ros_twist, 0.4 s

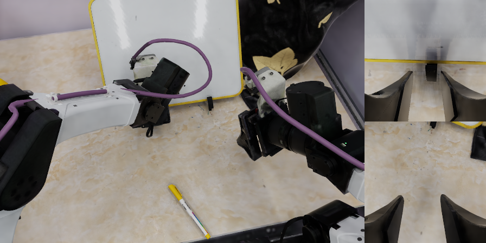R 235 -227 114, 74 33 -59, 40 -92 -1, 51. L 387 -27 28, 70 3 -72, 1 -100 -3, 37. Camera -113 -7 717, 56 -12 -82, -20 -98 0

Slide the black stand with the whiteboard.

right_twist: {linear: {x: 0.000, y: 0.000, z: 0.000}, angular: {x: 0.00, y: 0.00, z: 0.00}}
right_gripper: {position: 0.050}
left_twist: {linear: {x: 0.000, y: -0.001, z: 0.000}, angular: {x: -0.01, y: 0.00, z: -0.01}}
left_gripper: {position: 0.036}
